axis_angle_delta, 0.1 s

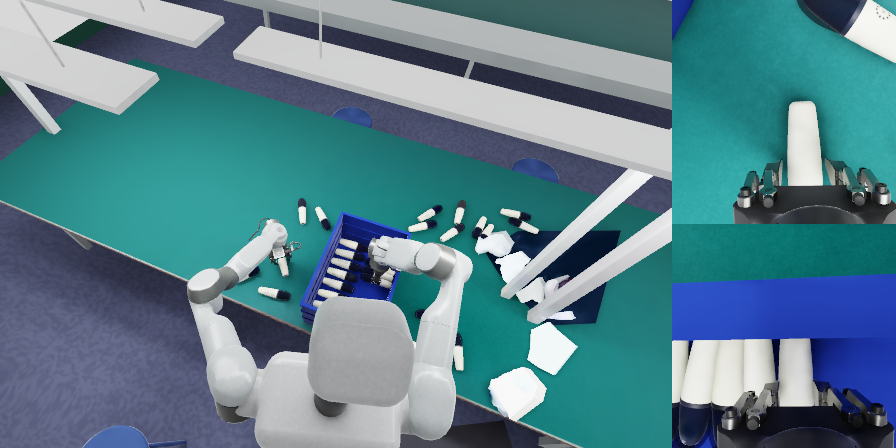R 547 -152 37, 8 -2 -100, -96 26 -8, 34. L 602 268 15, 8 -2 -100, -38 92 -5, 49. Camera -108 1 1444, 55 3 -83, 9 -100 3

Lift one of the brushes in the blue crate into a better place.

right position: 0.0 0.1 -1.2; rotation: 0.16 -0.94 0.30 0.5; gripper: 4.7
left position: 0.1 0.1 0.0; rotation: -0.12 0.90 0.43 0.1; gripper: 2.0
